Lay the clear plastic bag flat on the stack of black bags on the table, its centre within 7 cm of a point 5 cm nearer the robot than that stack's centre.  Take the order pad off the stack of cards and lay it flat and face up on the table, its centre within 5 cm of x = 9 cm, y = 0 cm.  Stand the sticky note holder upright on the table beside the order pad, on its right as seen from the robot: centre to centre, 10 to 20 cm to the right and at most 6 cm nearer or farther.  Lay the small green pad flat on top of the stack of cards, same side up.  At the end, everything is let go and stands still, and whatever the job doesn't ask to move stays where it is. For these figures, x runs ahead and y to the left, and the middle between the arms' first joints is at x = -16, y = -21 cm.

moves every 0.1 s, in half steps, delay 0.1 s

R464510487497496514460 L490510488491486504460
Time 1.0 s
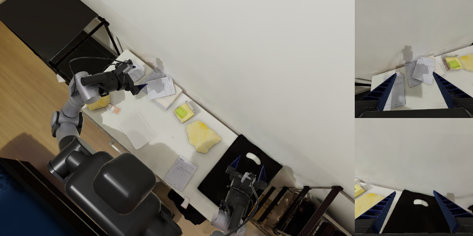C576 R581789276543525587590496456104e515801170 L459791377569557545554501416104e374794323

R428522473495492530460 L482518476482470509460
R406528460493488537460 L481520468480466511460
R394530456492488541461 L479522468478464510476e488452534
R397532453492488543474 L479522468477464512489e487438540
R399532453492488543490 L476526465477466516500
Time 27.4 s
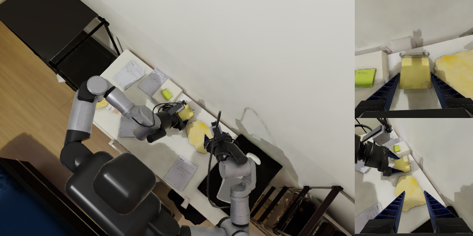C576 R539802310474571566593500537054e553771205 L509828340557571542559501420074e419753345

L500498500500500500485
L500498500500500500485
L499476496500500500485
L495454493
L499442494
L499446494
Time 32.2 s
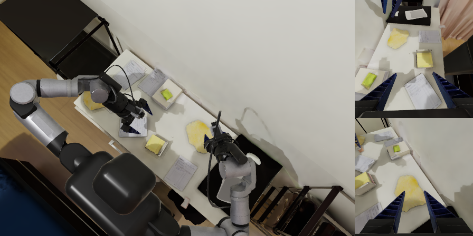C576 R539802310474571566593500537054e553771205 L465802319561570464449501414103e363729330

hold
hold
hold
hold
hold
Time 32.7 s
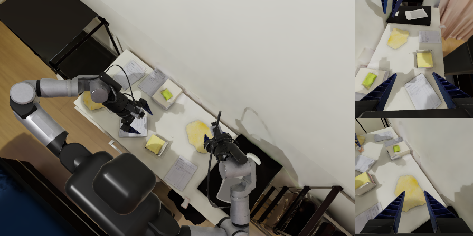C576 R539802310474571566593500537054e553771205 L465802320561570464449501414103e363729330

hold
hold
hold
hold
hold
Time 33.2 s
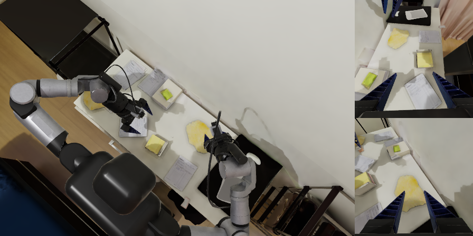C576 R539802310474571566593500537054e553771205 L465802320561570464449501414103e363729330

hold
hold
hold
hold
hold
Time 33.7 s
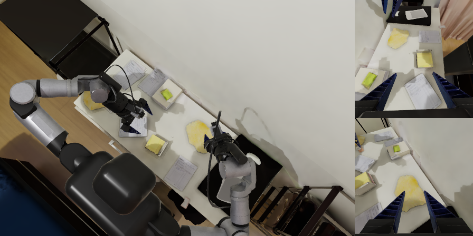C576 R539802310474571566593500537054e553771205 L465802320561570464449501414103e363729330

done
